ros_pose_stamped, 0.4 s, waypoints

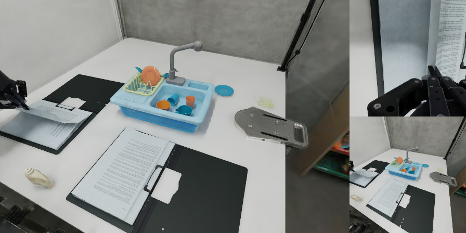R 482 344 122, 22 1 -97, 97 6 23, 2. Camera 223 -369 559, 67 29 -69, 39 -92 0
pose: {position: {x: 0.4820, y: 0.3445, z: 0.1219}, orientation: {x: 0.679, y: 0.725, z: 0.081, w: 0.079}}
gripper: {position: 0.0016}

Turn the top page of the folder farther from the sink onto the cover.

pose: {position: {x: 0.5644, y: 0.3626, z: 0.1823}, orientation: {x: 0.679, y: 0.732, z: 0.045, w: 0.038}}
gripper: {position: 0.0003}
